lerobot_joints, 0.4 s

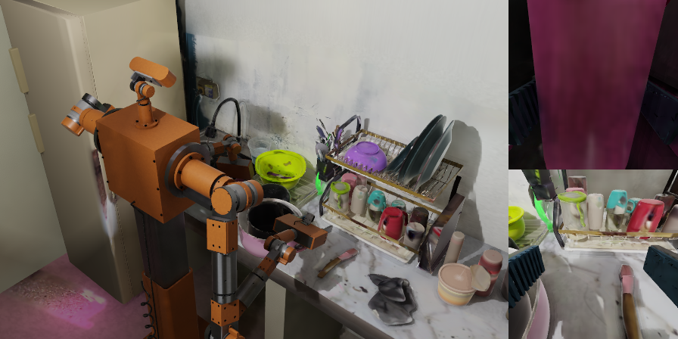R joints 70 -74 -77 -128 21 40 -1, 385 -383 309, 94 1 -34, 1 -100 1, 88. L joints -121 -108 105 -54 12 77 -44, 618 197 69, 22 0 -98, 35 -93 8, 68. Camera -777 -1076 1451, 63 53 -56, 65 -76 0
{"right_j1.pos": 70.3, "right_j2.pos": -74.4, "right_j3.pos": -77.3, "right_j4.pos": -128.4, "right_j5.pos": 20.6, "right_j6.pos": 40.1, "right_j7.pos": -1.2, "right_grip.pos": 100, "left_j1.pos": -121.4, "left_j2.pos": -108.4, "left_j3.pos": 105.1, "left_j4.pos": -53.9, "left_j5.pos": 12.3, "left_j6.pos": 77.2, "left_j7.pos": -43.9, "left_grip.pos": 77}

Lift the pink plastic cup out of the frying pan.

{"right_j1.pos": 70.3, "right_j2.pos": -74.4, "right_j3.pos": -77.3, "right_j4.pos": -128.4, "right_j5.pos": 20.6, "right_j6.pos": 40.1, "right_j7.pos": -1.2, "right_grip.pos": 100, "left_j1.pos": -119.6, "left_j2.pos": -108.6, "left_j3.pos": 105.5, "left_j4.pos": -60.0, "left_j5.pos": 13.0, "left_j6.pos": 81.7, "left_j7.pos": -42.3, "left_grip.pos": 31}
